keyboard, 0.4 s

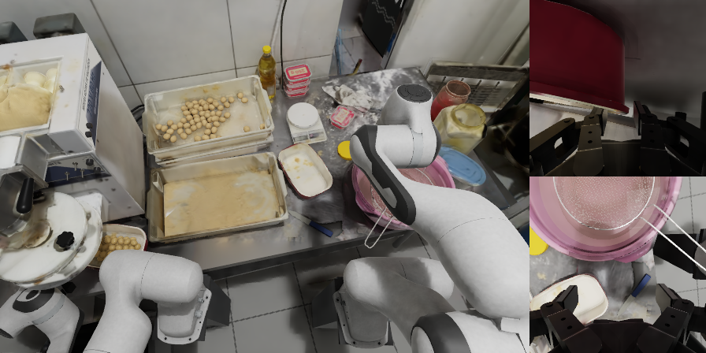R 316 797 465, 2 100 2, 3 2 -100, 85. L -691 1053 314, 13 44 89, -98 20 4, 30. Camera 1116, -1 88 48, 100 1 0

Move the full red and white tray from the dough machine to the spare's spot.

L> d2 f8 w5 x1
